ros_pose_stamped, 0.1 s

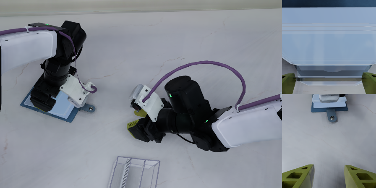R 284 2 57, 37 75 -55, 90 -44 0, 38. L 400 234 26, 14 34 -93, -93 37 0, 85. Camera -98 -5 710, 58 -2 -82, -3 -100 0
right_pose: {position: {x: 0.2845, y: 0.0016, z: 0.0569}, orientation: {x: -0.747, y: -0.465, z: -0.403, w: 0.252}}
right_gripper: {position: 0.0377}
left_pose: {position: {x: 0.3996, y: 0.2345, z: 0.0259}, orientation: {x: -0.553, y: 0.812, z: 0.103, w: 0.155}}
left_gripper: {position: 0.0846}

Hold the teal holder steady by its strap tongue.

right_pose: {position: {x: 0.3080, y: 0.0372, z: 0.0541}, orientation: {x: -0.738, y: -0.472, z: -0.406, w: 0.260}}
right_gripper: {position: 0.0463}
left_pose: {position: {x: 0.3995, y: 0.2345, z: 0.0260}, orientation: {x: -0.553, y: 0.812, z: 0.103, w: 0.155}}
left_gripper: {position: 0.0822}
